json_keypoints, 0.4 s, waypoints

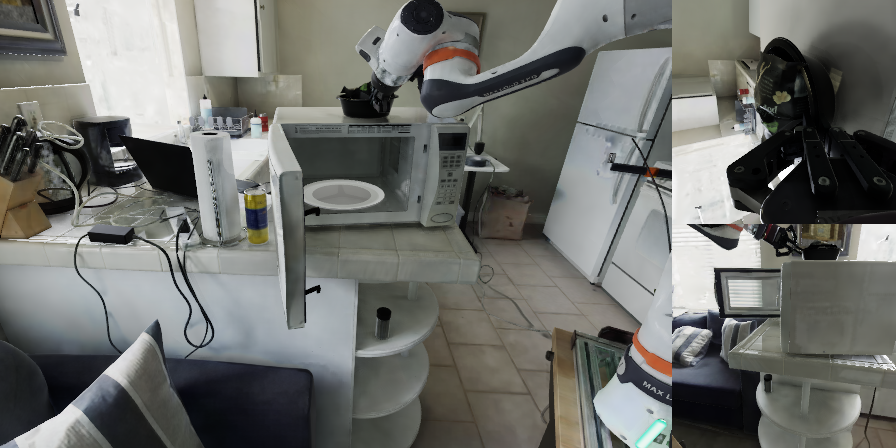R 680 -228 362, 54 -70 -47, -31 35 -88, 10. Camera 288 680 440, 44 -80 -41, -87 -49 2
{"arm": {"points": [615.7, -143.9, 418.8, 684.7, -233.2, 375.6, 675.4, -222.8, 349.4]}}

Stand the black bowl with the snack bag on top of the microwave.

{"arm": {"points": [606.0, -131.3, 421.9, 680.5, -224.0, 390.9, 664.9, -205.9, 344.0]}}
